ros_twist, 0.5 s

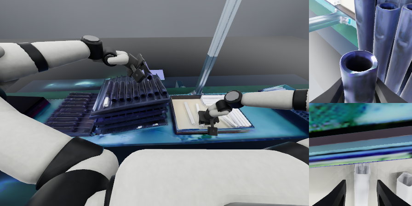R 407 -246 55, 13 -2 -99, 10 99 0, 33. L 528 97 327, 31 -63 -71, -19 69 -70, 30. Base. Camera 62 59 597, 69 0 -72, 0 -100 0

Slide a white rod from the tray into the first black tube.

right_twist: {linear: {x: -0.001, y: 0.002, z: -0.028}, angular: {x: 0.00, y: 0.00, z: 0.00}}
right_gripper: {position: 0.034}
left_twist: {linear: {x: 0.000, y: 0.000, z: 0.000}, angular: {x: 0.00, y: 0.00, z: 0.00}}
left_gripper: {position: 0.017}
cmd_vel: {linear: {x: 0.000, y: 0.000}, angular: {z: 0.000}}
